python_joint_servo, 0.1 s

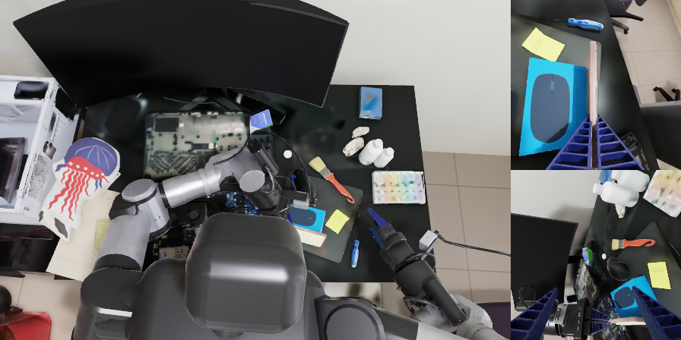R joints 76 -91 -12 -124 -57 -41 -10, 254 -347 212, 85 34 -39, -29 -30 -91, 98. L joints -60 18 -58 -78 86 70 127, 244 -141 94, -37 -55 -74, -93 19 32, 7. Camera 37 -34 1210, 32 1 -95, 6 -100 1
right.servo_j([1.334, -1.584, -0.213, -2.172, -1.000, -0.724, -0.166])
right.gripper.move(0.098)
left.servo_j([-1.048, 0.316, -1.016, -1.357, 1.509, 1.214, 2.210])
left.gripper.move(0.007)

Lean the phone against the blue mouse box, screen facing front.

left.servo_j([-1.054, 0.314, -1.042, -1.332, 1.529, 1.189, 2.229])
left.gripper.move(0.000)
